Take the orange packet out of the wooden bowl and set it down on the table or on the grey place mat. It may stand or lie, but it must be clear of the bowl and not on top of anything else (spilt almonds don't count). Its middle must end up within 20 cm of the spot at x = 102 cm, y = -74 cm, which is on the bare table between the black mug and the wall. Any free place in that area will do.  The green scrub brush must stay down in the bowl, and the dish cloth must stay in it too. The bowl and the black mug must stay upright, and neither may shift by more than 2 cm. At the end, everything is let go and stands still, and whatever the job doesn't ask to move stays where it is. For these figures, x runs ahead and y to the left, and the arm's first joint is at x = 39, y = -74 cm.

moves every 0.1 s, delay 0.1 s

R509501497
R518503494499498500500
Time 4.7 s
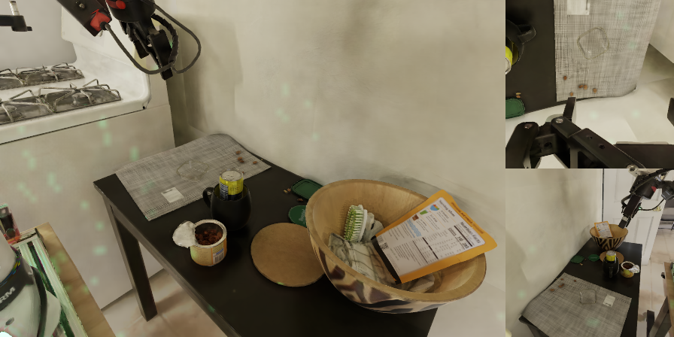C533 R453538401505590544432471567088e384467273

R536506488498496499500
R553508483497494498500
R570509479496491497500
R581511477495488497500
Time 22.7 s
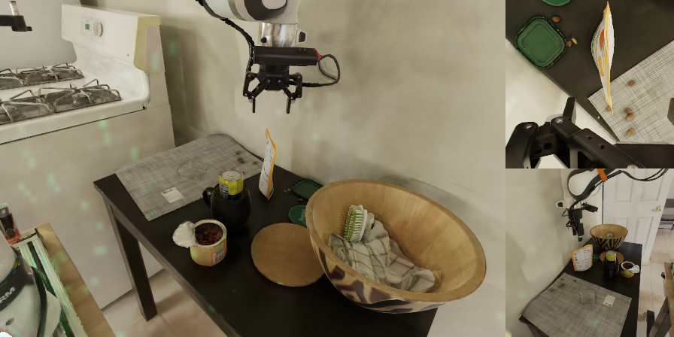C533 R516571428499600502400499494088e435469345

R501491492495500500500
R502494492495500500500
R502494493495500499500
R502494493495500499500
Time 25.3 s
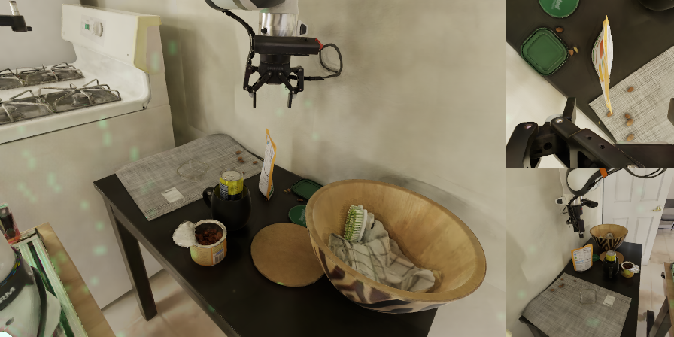C533 R516567425500600497400500495088e435469345

done
